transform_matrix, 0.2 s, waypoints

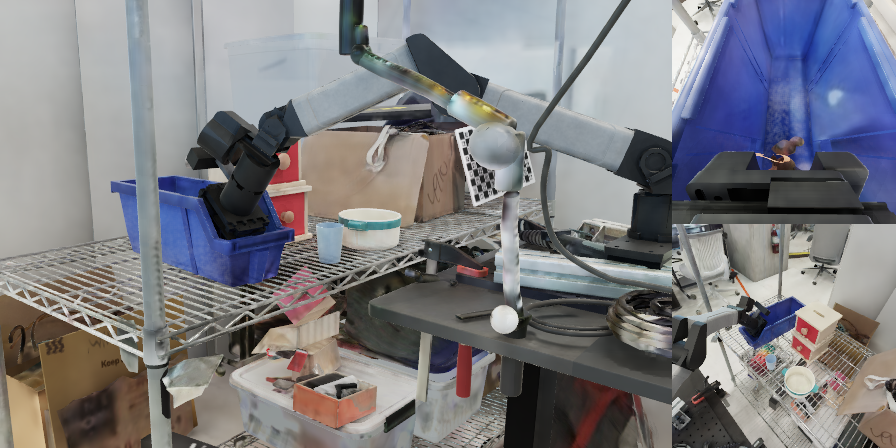R 565 275 25, 65 -2 -76, -3 -100 0, 21. Camera -223 885 283, 66 -73 -20, -74 -67 0
matrix: 0.760 -0.026 0.649 0.565 -0.021 -1.000 -0.015 0.275 0.650 -0.002 -0.760 0.025; gripper: 0.021

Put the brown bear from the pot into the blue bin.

matrix: 0.758 -0.035 0.651 0.567 -0.025 -0.999 -0.025 0.270 0.652 0.003 -0.758 0.025; gripper: 0.006
